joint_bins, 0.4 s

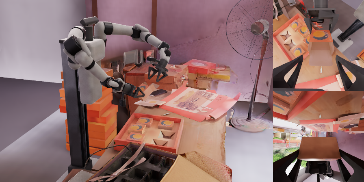R joints -82 62 -116 -116 -120 20 -8, 354 -65 193, 58 67 -47, -78 63 -7, 79. L joints -75 41 -71 -87 30 -13 -78, 418 15 269, -34 -53 -77, -78 62 -8, 89. Camera 906 -1661 824, -32 88 -34, 94 34 0

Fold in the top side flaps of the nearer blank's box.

128 128 128 128 128 128 128 216 129 127 127 127 127 129 130 255
